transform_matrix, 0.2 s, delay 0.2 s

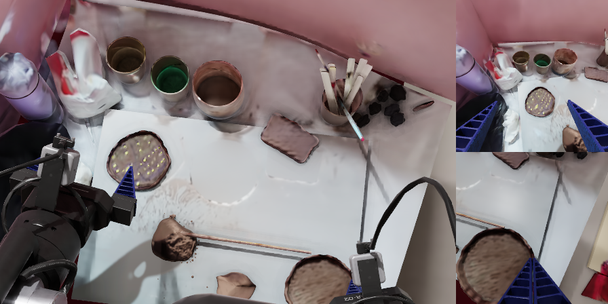R 237 -180 62, 53 18 -83, 32 -95 0, 4. L 337 222 195, 80 -11 -58, -12 -99 2, 103. Camera 127 0 1230, 24 4 -97, 15 -99 0
right matrix: 0.783 0.325 0.530 0.237 0.270 -0.946 0.181 -0.180 0.560 0.002 -0.828 0.062; gripper: 0.004
left matrix: 0.582 -0.123 0.804 0.337 -0.057 -0.992 -0.110 0.222 0.811 0.018 -0.584 0.195; gripper: 0.103

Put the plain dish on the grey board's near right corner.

right matrix: 0.785 0.324 0.528 0.233 0.267 -0.946 0.184 -0.180 0.559 -0.003 -0.829 0.036; gripper: 0.000
